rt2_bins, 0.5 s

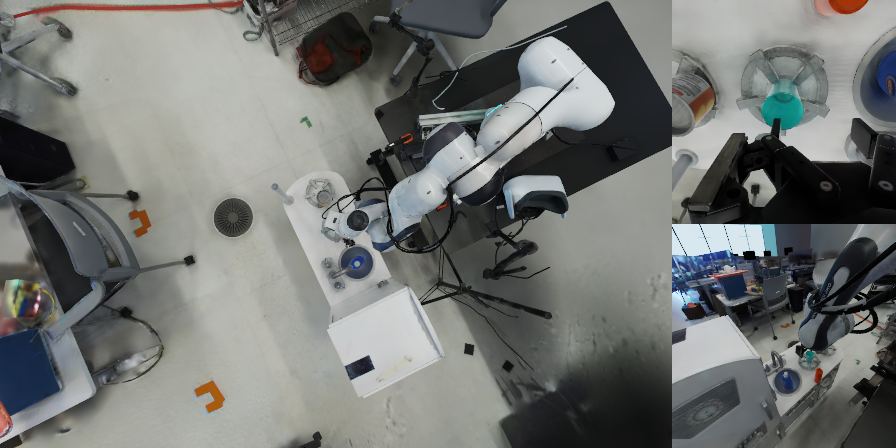R 631 82 111, 15 -2 -99, -2 100 -2, 71. Camera 683 155 1511, -3 -8 -100, -92 40 0

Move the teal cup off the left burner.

0 131 111 130 128 133 127 45
